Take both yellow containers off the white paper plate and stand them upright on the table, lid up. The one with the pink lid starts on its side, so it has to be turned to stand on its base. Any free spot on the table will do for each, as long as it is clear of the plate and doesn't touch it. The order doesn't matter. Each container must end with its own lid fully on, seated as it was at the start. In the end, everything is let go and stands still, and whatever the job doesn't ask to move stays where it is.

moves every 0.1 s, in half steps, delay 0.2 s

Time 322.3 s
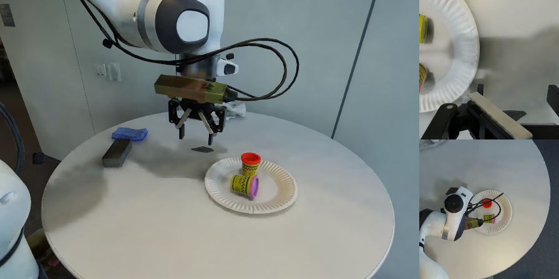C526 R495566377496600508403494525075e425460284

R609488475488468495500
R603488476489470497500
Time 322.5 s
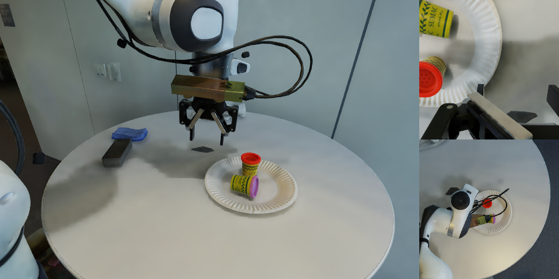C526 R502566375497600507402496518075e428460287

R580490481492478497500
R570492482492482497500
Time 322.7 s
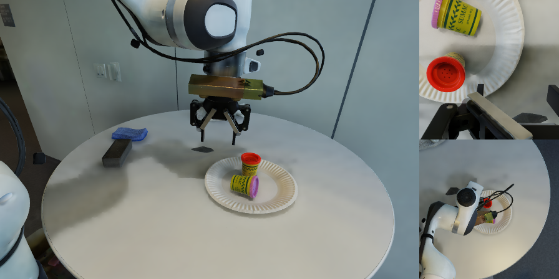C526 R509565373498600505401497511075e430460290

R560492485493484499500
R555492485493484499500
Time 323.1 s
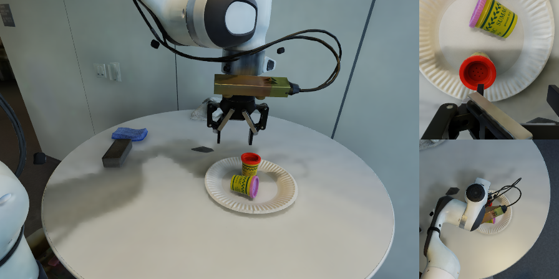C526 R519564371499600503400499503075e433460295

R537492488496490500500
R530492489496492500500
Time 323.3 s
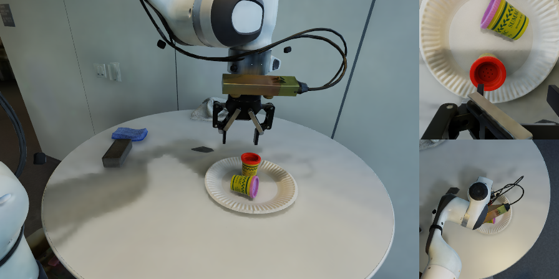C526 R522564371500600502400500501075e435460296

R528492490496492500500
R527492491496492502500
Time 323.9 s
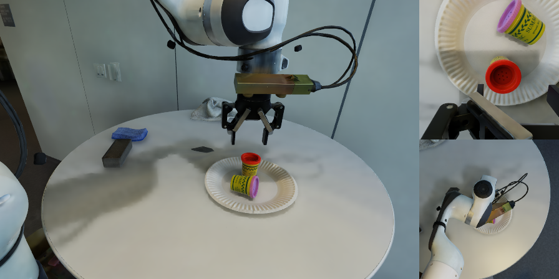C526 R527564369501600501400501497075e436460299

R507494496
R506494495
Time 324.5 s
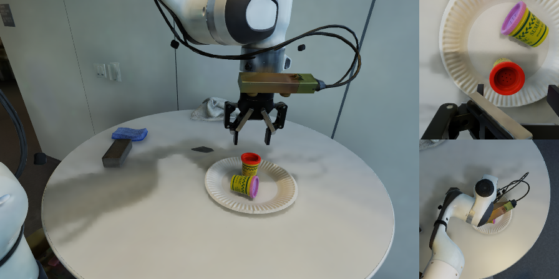C526 R528563369500600500400500496075e437460300

hold
hold
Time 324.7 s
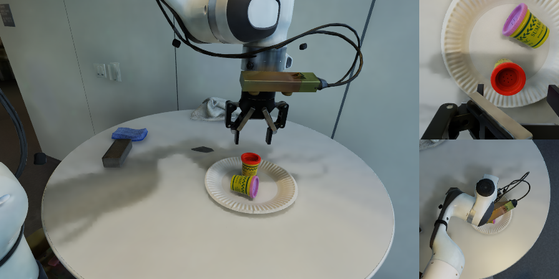C526 R529563368500600500400500495075e437460300

hold
hold
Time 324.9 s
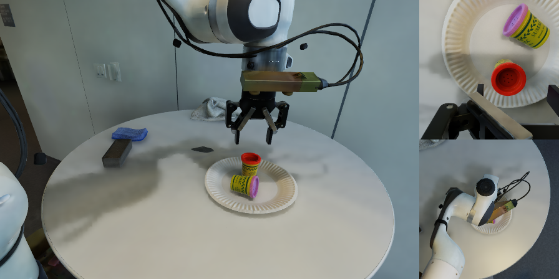C526 R529563368500600500400500495075e437460300

hold
R502522504
R503542505
R503542505
R505550506
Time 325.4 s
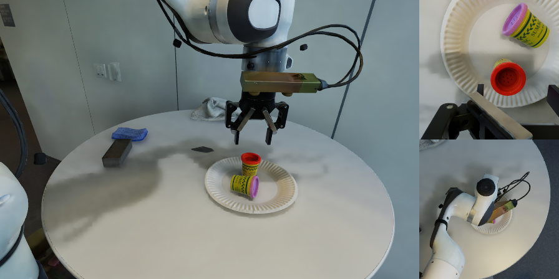C526 R529564369499600500400499495075e438460301

R505548506
R503546505
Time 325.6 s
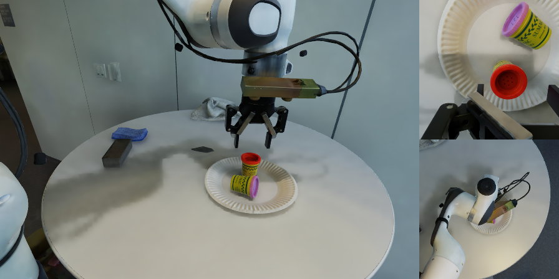C526 R529566369498600499400498495075e438460302

R502542504
R499536503
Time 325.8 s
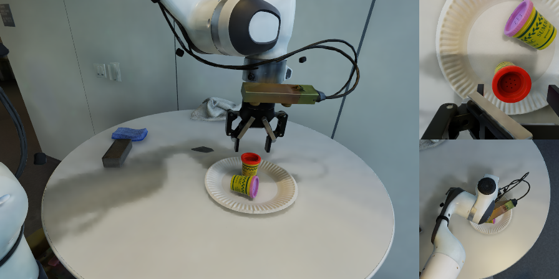C526 R529569369498600498400498495075e439461304

R499532503504500495500
R499528503504500495500
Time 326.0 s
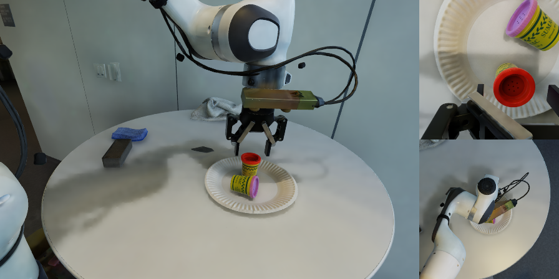C526 R529572369498600498400498495075e440461306

R499528503504500495500
R498528501
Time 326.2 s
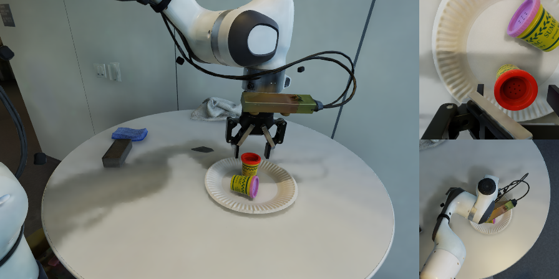C526 R529574369498600498400498495075e441461306

R498522501
R498516501
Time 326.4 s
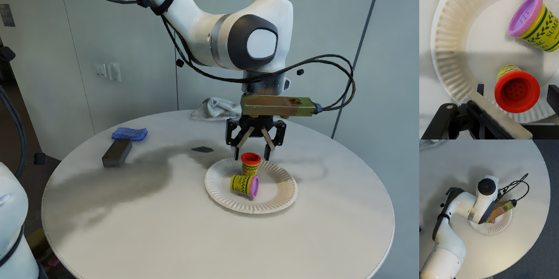C526 R530575369498600498400498495075e441461307

R498512501
R498508501505500497500
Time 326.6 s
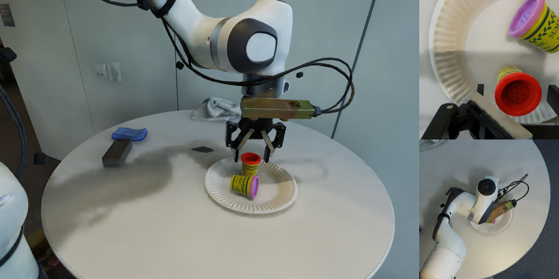C526 R530576369498600498400498495075e441462307

R496508500
R496504500
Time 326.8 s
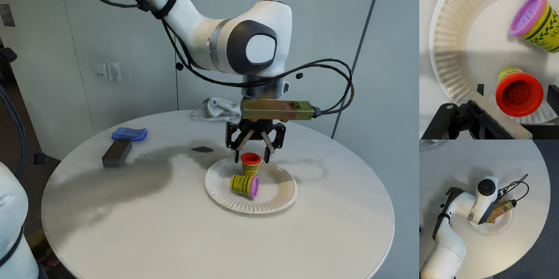C526 R530577370499600499400499495075e441462307

R496500500
R496496500
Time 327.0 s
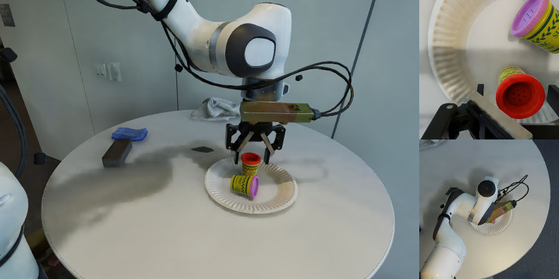C526 R530578369499600499400499495075e441462307

R497494499
R497494499
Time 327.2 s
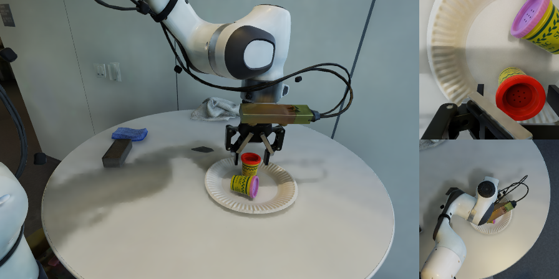C526 R530578369500600500400500495075e441462307

R497494499
R497496499
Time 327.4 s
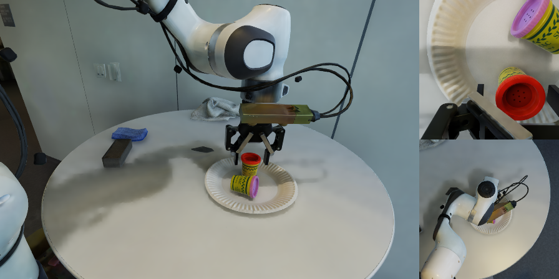C526 R530578370500600500400500495075e441462307

hold
hold
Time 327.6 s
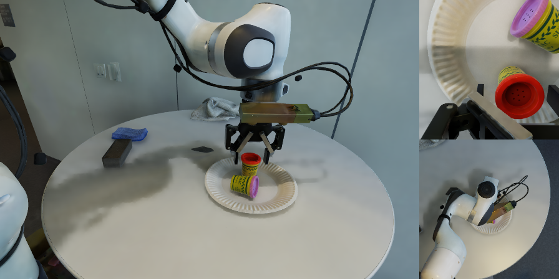C526 R530578370500600501400500495075e441461307

hold
hold
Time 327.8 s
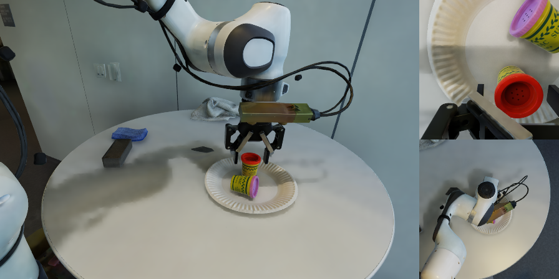C526 R529578370500600501400500495075e441461306

R500500500498500501460
R500500500498500501460
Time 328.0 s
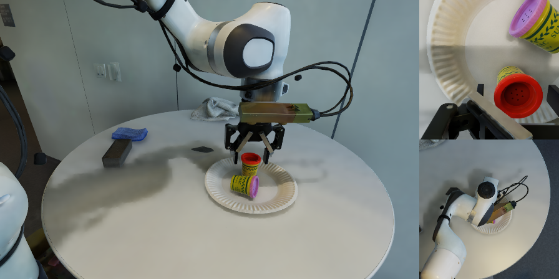C526 R529578369500600501400500495075e441461306

R500500500498500501460
R500500500498500501460
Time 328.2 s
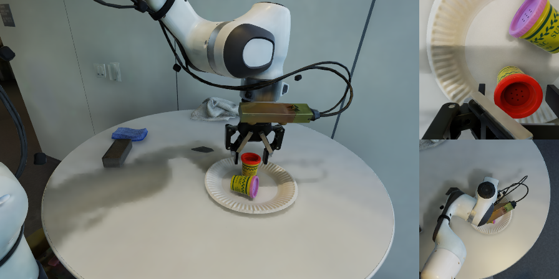C526 R529578369500600501400500495068e441461306

R500500500498500501460
R500502500498500501460
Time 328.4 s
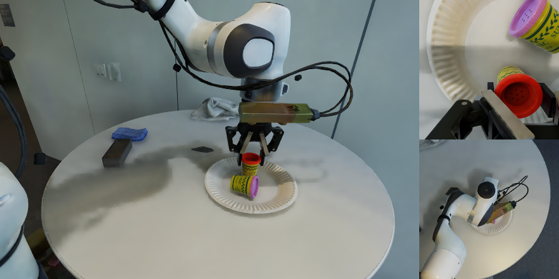C526 R529578369500600501400500495052e441461306

R500502500498500501460
R500502500498500501460
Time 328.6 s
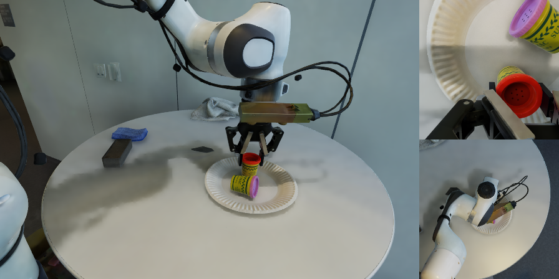C526 R529578369500600501400500495051e441461306

hold
hold
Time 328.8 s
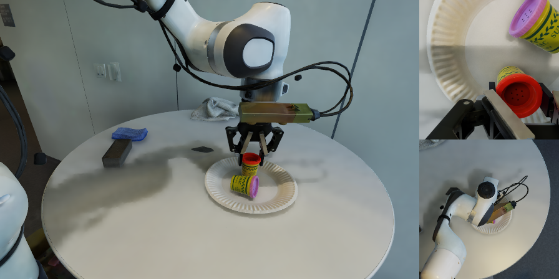C526 R529578369500600501400500495051e441461306

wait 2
R503476501499496498490
R504452500499492498490
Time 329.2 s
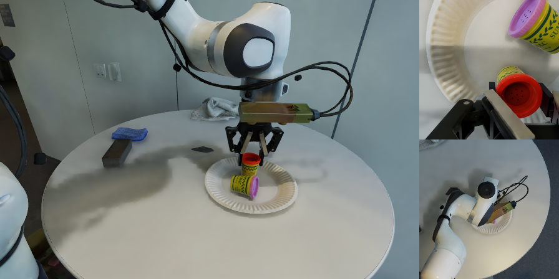C526 R529578369499600500400499495051e441461306

R527426482499480498490
R547404464501470497490
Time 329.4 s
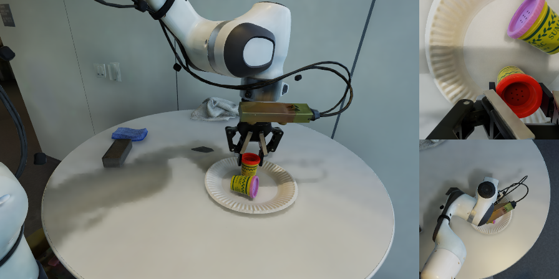C526 R529577369499600500400499495051e441461306

R566416445503466496490
R579440430503466496490
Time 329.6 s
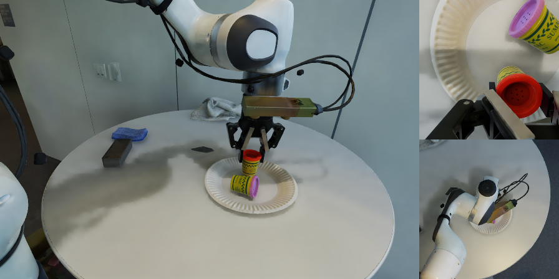C526 R530573369498600499401498490051e441461306

R574464430502468495490
R573482433500468496490
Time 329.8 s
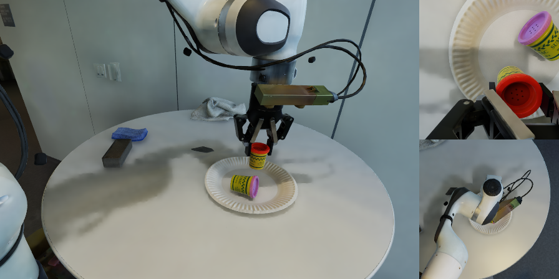C526 R534567365498600500402498481051e440461304

R574492439498466496490
R572496447499468498490
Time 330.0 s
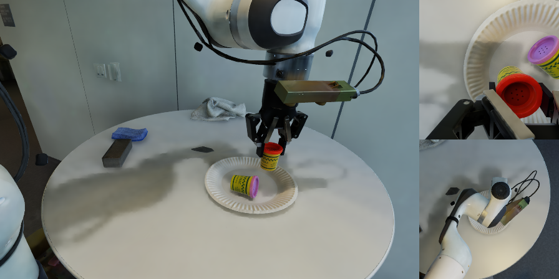C526 R539565359499600501404499474051e441461303

R579498448499468498490
R582498446499466498490
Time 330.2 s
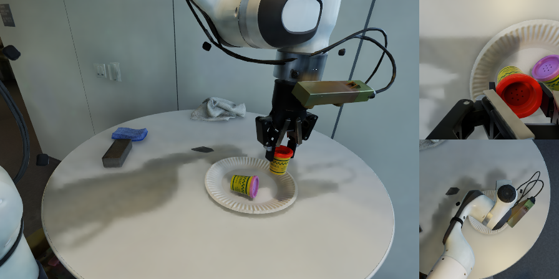C526 R543564354499600500406499465051e442461303

R580496450501468497490
R582502446501470497490
